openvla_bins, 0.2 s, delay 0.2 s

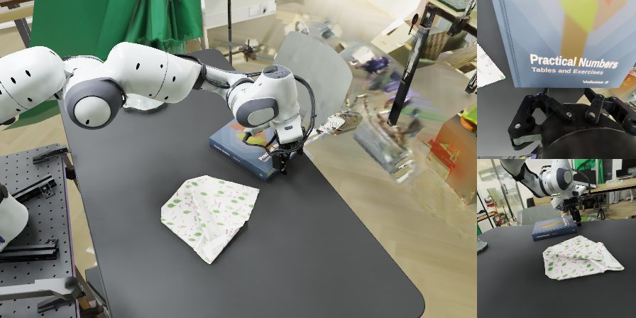R 168 15 1219, 21 69 69, 60 -64 47, 88. Camera 909, 0 -69 -72

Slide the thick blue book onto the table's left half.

129 127 129 129 130 127 254
